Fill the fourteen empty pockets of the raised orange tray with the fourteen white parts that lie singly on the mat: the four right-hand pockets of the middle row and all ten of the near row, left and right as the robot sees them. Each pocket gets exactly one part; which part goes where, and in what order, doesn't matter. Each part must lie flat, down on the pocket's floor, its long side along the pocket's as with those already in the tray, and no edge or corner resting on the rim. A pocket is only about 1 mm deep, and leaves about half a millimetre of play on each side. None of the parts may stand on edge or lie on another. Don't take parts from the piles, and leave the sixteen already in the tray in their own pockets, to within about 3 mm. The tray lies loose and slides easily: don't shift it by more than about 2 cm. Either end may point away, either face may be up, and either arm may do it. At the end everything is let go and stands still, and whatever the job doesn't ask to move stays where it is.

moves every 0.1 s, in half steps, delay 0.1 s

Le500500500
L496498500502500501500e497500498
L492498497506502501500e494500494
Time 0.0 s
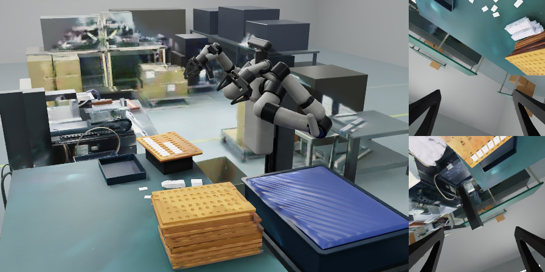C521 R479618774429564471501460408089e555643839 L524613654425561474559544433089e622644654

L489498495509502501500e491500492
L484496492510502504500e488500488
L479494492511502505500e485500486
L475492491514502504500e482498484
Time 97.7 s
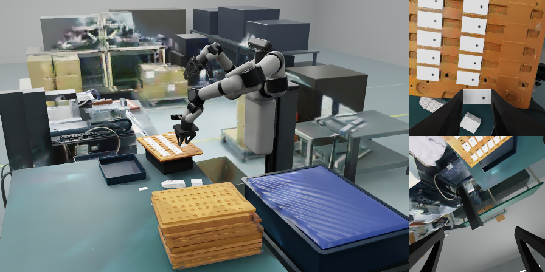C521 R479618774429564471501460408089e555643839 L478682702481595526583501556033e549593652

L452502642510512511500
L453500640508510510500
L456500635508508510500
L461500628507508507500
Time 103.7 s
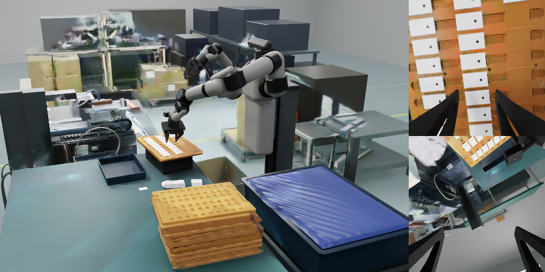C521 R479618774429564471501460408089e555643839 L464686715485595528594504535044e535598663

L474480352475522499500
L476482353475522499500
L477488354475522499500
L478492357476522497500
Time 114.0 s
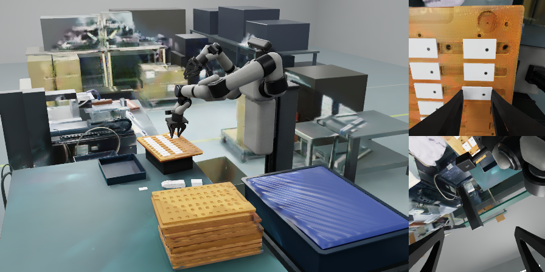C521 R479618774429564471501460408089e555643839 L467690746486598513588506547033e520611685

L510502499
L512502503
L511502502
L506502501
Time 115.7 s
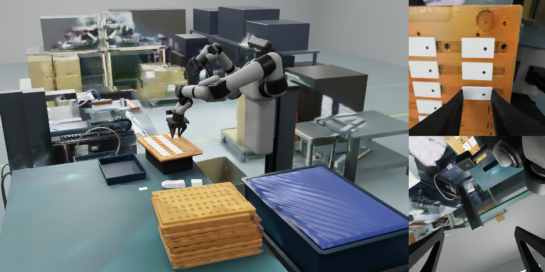C521 R479618774429564471501460408089e555643839 L468690746485598513588507547033e520612684

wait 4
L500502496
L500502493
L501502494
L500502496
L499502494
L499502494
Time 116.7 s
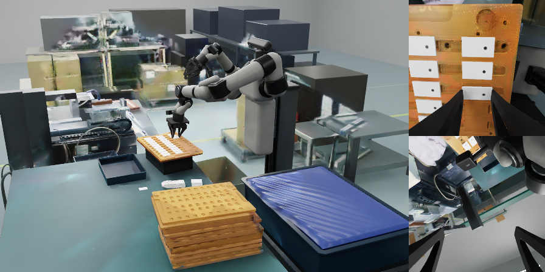C521 R479618774429564471501460408089e555643839 L468690746486598514588506547033e520612684

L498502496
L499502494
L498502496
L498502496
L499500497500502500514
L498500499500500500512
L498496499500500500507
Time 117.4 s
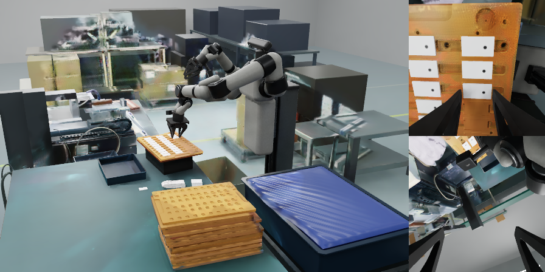C521 R479618774429564471501460408089e555643839 L468690746486598514588506547041e520611684

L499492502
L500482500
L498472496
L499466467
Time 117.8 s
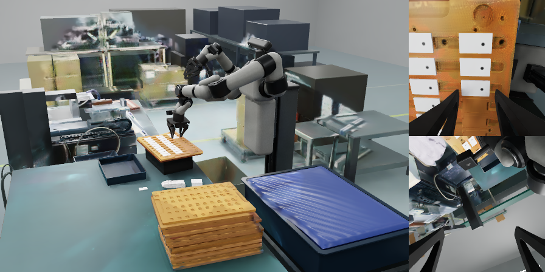C521 R479618774429564471501460408089e555643839 L469690745488598513588504546044e521610682

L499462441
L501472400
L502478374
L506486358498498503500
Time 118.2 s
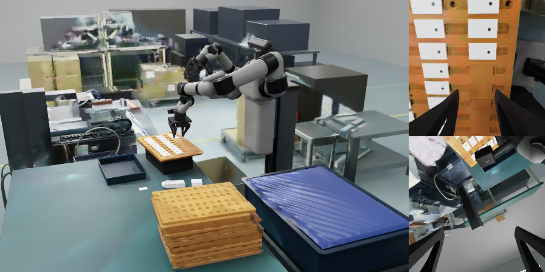C521 R479618774429564471501460408089e555643839 L473686732490598514589503546044e526604673

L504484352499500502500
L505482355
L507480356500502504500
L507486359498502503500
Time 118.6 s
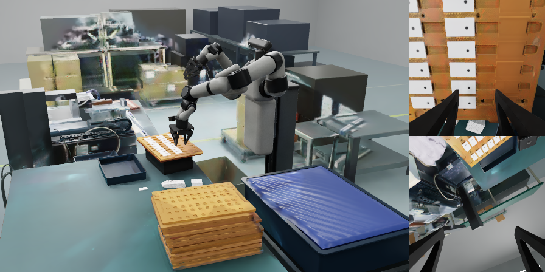C521 R479618774429564471501460408089e555643839 L476685703492599514589501545044e540595658

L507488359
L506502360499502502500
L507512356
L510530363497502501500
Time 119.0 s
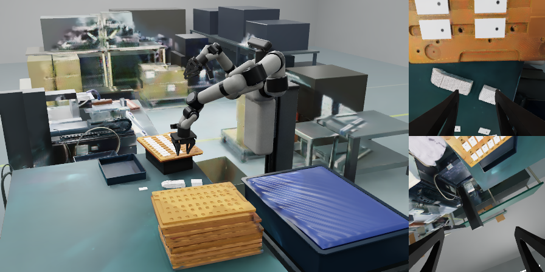C521 R479618774429564471501460408089e555643839 L480686675493599514590500543044e553591651

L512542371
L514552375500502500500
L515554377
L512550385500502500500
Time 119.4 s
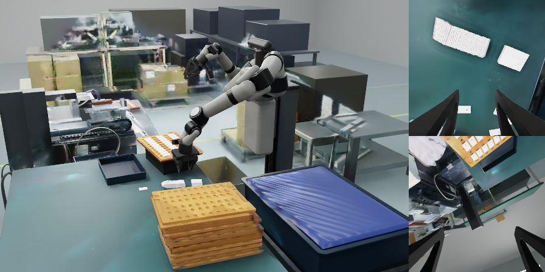C521 R479618774429564471501460408089e555643839 L484696648494599513591500542044e558595647

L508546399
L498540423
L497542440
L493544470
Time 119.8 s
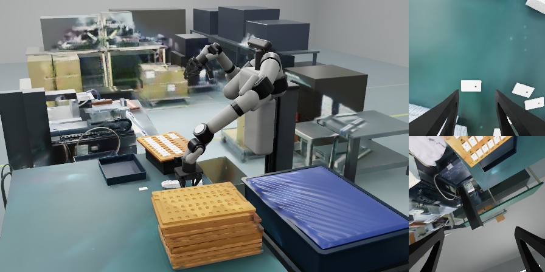C521 R479618774429564471501460408089e555643839 L488706627495599513590499543044e558602644

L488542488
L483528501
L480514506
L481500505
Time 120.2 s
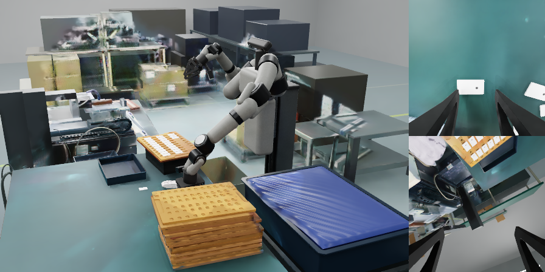C521 R479618774429564471501460408089e555643839 L489714624497599514591496542044e555609644

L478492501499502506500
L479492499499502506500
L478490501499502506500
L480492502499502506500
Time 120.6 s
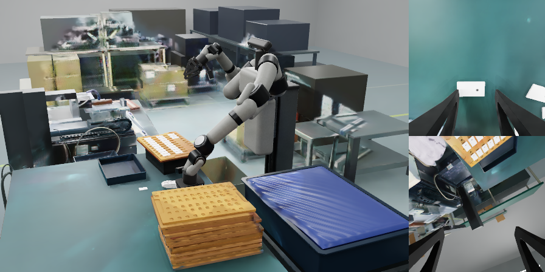C521 R479618774429564471501460408089e555643839 L489715624497599514591497542044e555609644

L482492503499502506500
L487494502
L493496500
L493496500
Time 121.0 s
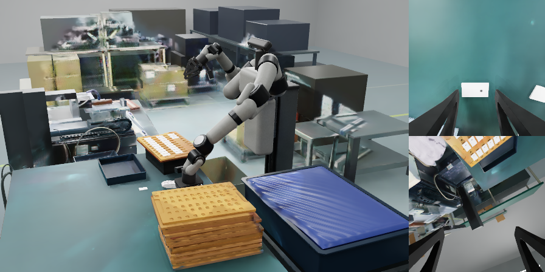C521 R479618774429564471501460408089e555643839 L487714624496599513591498542044e555609644

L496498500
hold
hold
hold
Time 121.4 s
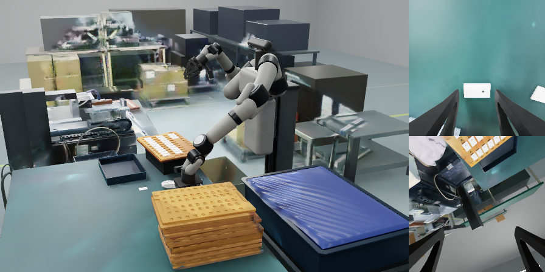C521 R479618774429564471501460408089e555643839 L487714624495599513591499541044e555609644

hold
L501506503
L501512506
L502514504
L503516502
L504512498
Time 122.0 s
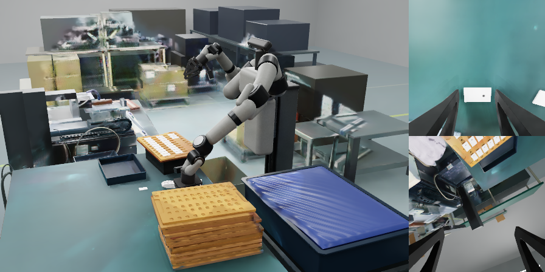C521 R479618774429564471501460408089e555643839 L486715625495599513591500541044e554610644

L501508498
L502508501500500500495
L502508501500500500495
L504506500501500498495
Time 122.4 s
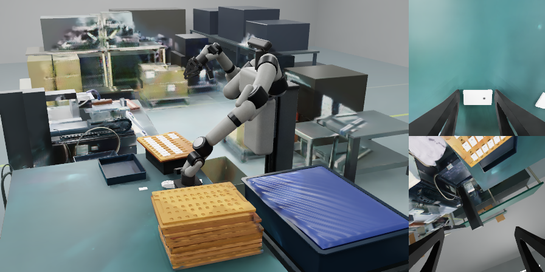C521 R479618774429564471501460408089e555643839 L486716625494599513591500541041e554611645

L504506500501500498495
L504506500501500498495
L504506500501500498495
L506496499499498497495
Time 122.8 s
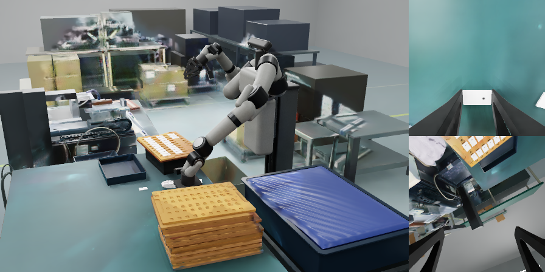C521 R479618774429564471501460408089e555643839 L486716625494599513591500541034e554611645

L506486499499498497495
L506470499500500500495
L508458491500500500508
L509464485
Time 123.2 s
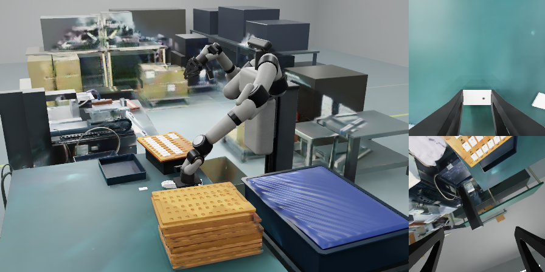C521 R479618774429564471501460408089e555643839 L486714626494599514592500539033e554609644

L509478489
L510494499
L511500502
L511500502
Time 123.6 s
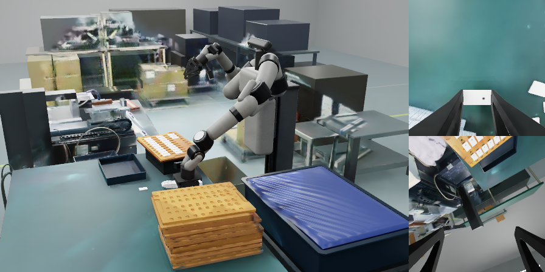C521 R479618774429564471501460408089e555643839 L486709624493599513592501540033e556606644

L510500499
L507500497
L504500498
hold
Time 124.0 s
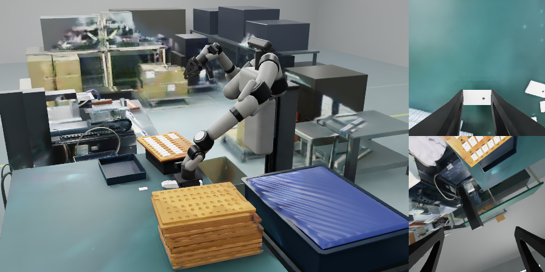C521 R479618774429564471501460408089e555643839 L487710625494599514592500540033e556606644

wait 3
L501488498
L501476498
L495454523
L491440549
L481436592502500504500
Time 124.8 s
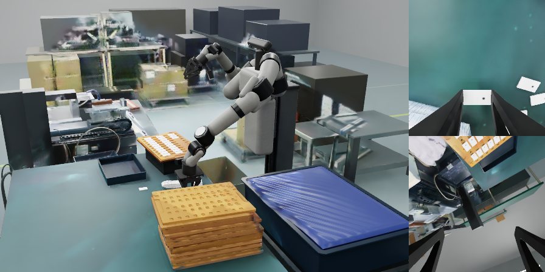C521 R479618774429564471501460408089e555643839 L488704627495599513591499541033e558602644

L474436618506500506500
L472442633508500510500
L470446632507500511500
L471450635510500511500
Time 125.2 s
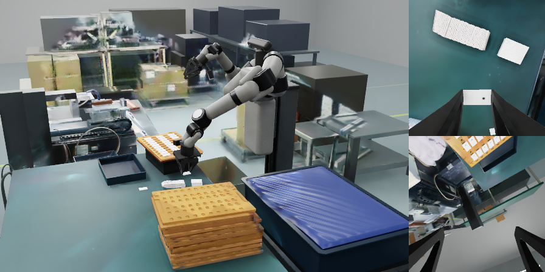C521 R479618774429564471501460408089e555643839 L483691654491598519590500543033e560593646

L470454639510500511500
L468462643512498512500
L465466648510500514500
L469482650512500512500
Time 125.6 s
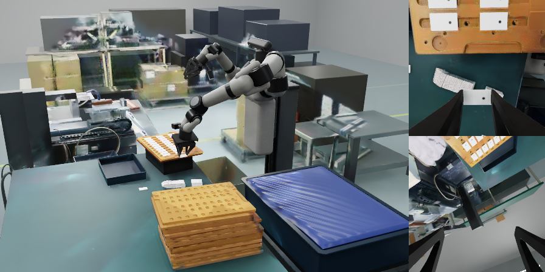C521 R479618774429564471501460408089e555643839 L479684679486596526590501545033e557590649

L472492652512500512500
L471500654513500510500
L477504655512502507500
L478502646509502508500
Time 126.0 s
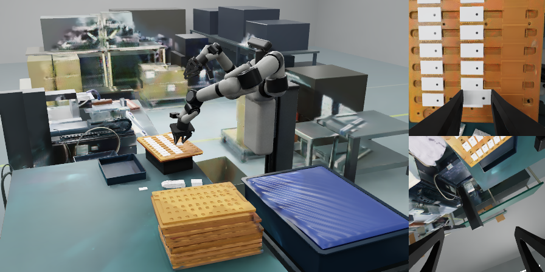C521 R479618774429564471501460408089e555643839 L474682708479592533589504546033e546595653

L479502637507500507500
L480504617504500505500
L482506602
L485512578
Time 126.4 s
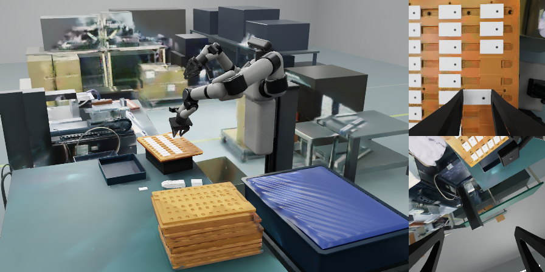C521 R479618774429564471501460408089e555643839 L470683732476590536588505546033e534603662

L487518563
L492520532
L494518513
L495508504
